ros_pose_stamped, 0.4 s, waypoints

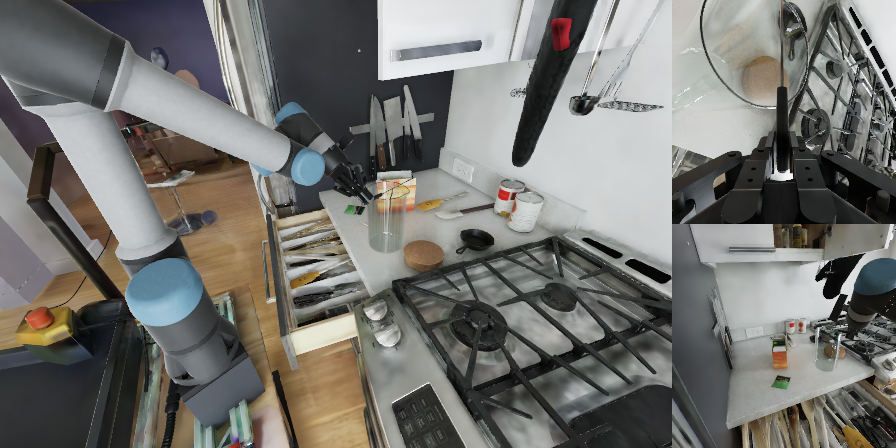R 490 -32 215, 29 -63 -72, 4 -74 67, 11. Camera 40 -488 553, 50 67 -55, 76 -65 -9
pose: {position: {x: 0.4900, y: -0.0320, z: 0.2155}, orientation: {x: 0.925, y: 0.073, z: 0.128, w: 0.351}}
gripper: {position: 0.0109}

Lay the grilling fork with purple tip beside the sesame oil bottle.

pose: {position: {x: 0.4973, y: -0.0224, z: 0.2558}, orientation: {x: 0.932, y: 0.027, z: 0.155, w: 0.326}}
gripper: {position: 0.0003}
